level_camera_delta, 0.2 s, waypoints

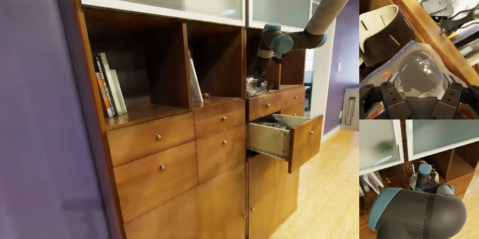R 443 64 1031, -5 90 44, -15 43 -89, 67. Camera 131, -2 23 97, 100 9 0

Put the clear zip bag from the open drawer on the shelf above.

R500504500499500500460
